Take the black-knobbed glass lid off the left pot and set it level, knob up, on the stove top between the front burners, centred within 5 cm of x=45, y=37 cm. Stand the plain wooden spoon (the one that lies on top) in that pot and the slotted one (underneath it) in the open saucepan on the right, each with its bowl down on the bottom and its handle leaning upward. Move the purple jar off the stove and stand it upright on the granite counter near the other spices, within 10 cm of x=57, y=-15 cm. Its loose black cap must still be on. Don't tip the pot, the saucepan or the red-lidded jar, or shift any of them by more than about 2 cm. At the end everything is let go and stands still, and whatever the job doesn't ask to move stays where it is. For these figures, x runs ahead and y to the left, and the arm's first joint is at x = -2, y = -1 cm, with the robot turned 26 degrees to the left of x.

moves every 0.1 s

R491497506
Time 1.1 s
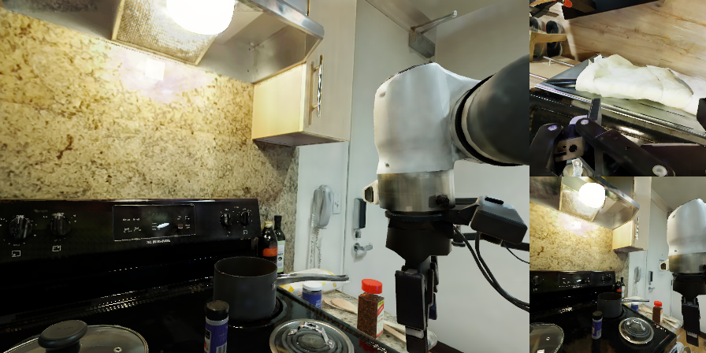C500 R554553338513599503438510422088e657457303

R481495511
R469491519
R459488525
R454488530
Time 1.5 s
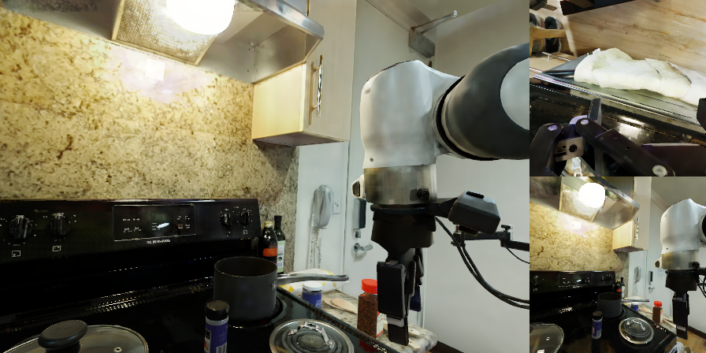C500 R548551342512599503437510423088e652455305

R451488531
R450490532
R450490532
R450491532500499500500
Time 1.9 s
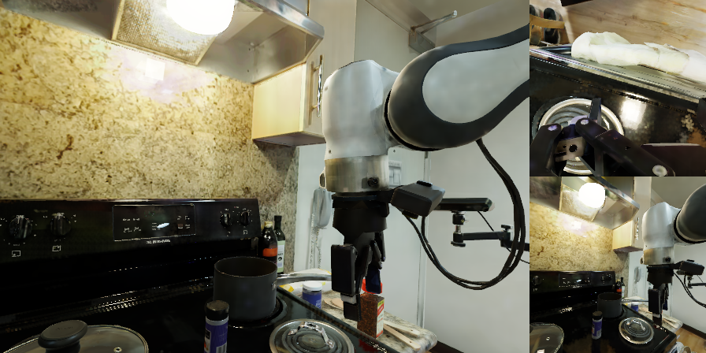C500 R536548349512599503437510423088e640452311

R450491532500499501500
R450492532
R450492532501499502500
R450494532501499503500
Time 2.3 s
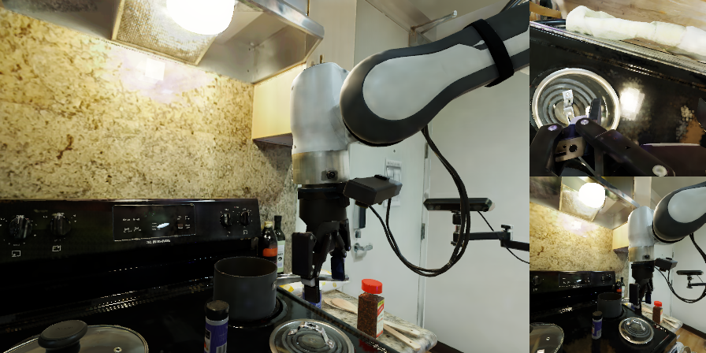C500 R526546356511599503437509423088e630451317

R450495532501499503500
R450496532501499503500
R450496532501499504500
R449497533501499504500
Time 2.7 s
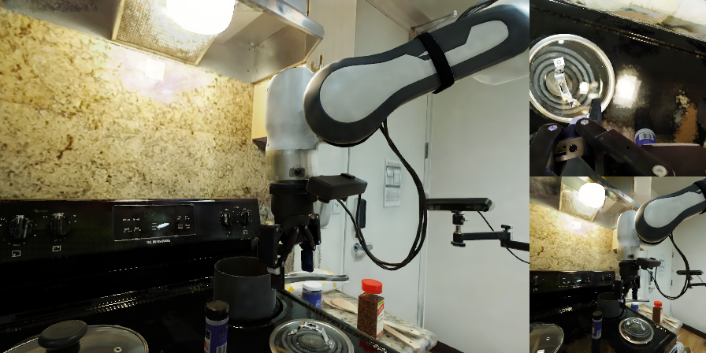C500 R512546364507600503436507423088e619453324

R449498533501499505500
R449500533502498505500
R450501533502498505500
R451502532502498506500
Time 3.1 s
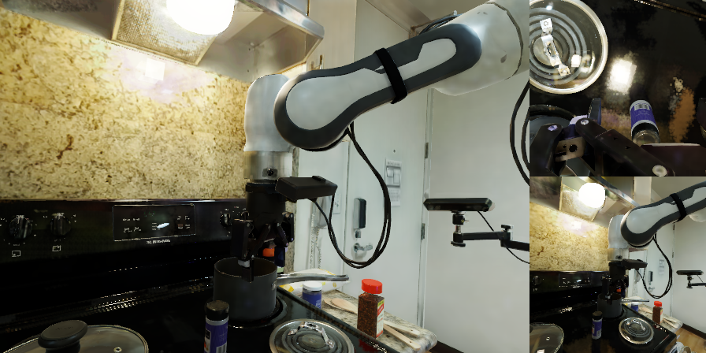C500 R499546372502600504436504423088e610456330

R454502530502499506500
R462501526502499505500
R467500523502499504500
R472499520502499504500
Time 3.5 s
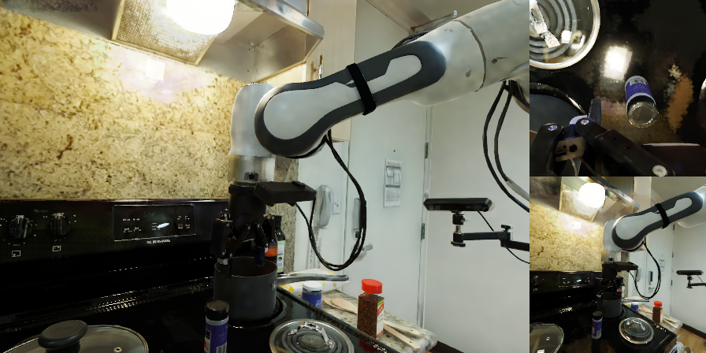C500 R491548377498600504436502423088e604458334

R475498519502498503500
R478498517502498503500
R480498516502498503500
R484498514502499502500
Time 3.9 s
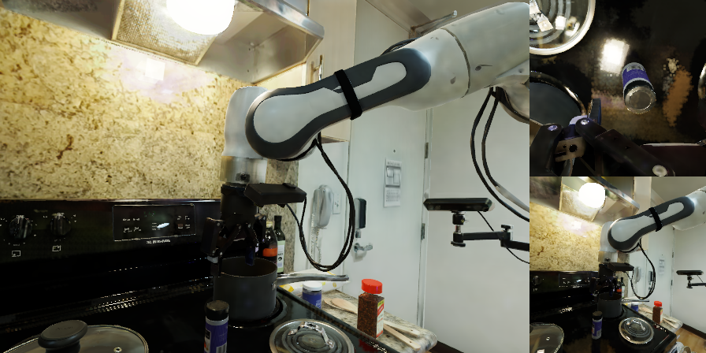C500 R486548380495600505436500423088e601460337

R486498513
R486498513502499502500
R485498513502499503500
R485498513502499503500
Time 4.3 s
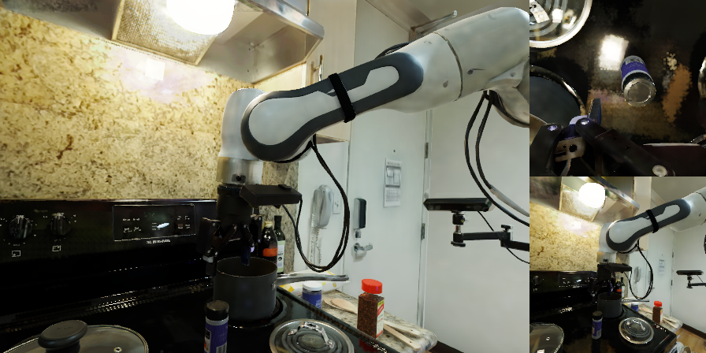C500 R483549382494600505436500423088e599461338

R488498512
R491498510
R493497509
R494497508
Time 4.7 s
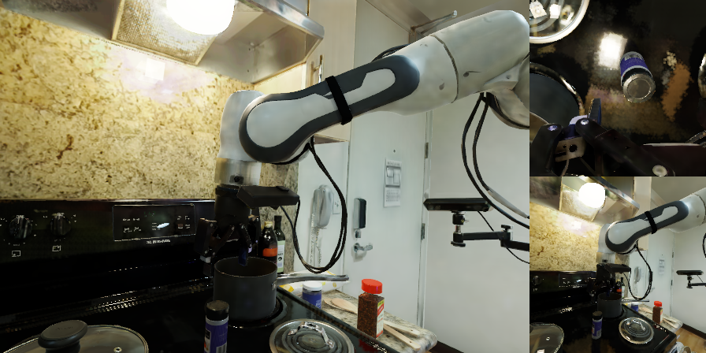C500 R482549382493600505436499423088e598462338

R494496508
R494496508
R495497507
R496499505
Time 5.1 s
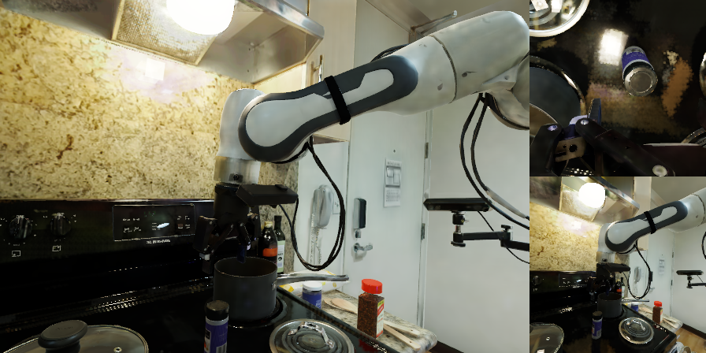C500 R481548384492599506437500423088e598462339

R498500502
hold
hold
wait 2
R499509499500500500490
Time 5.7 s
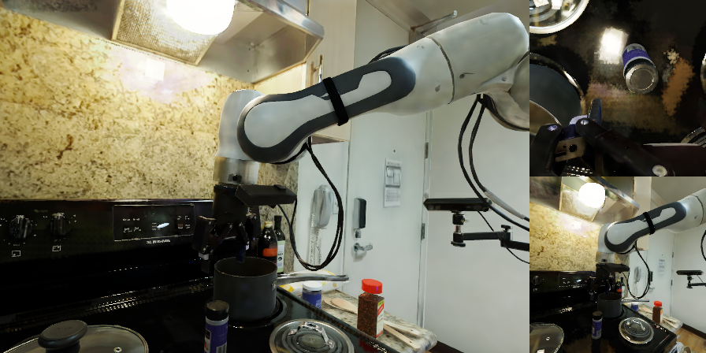C500 R480549385492599506437500423086e597463339

R499519498500500500490
R498531497500500500492
R499541496
R500545496
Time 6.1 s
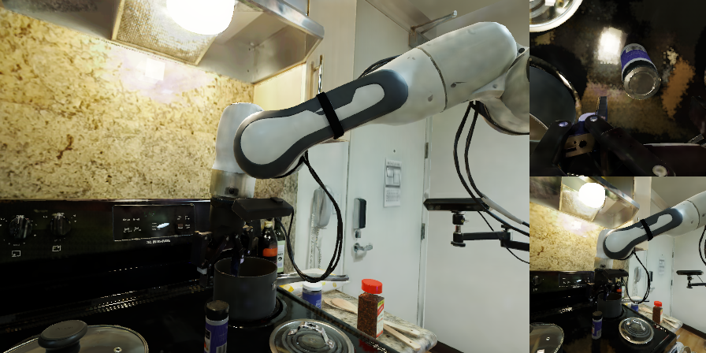C500 R479556385491599506438499422077e595464341

R501546496
R502543497
R502538498
R503530498
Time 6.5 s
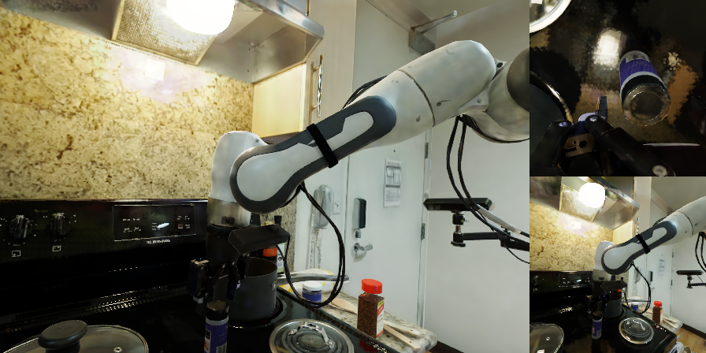C500 R478568385491599506439499421077e592467343

R503524498
R504519498
R504516498
R504514498
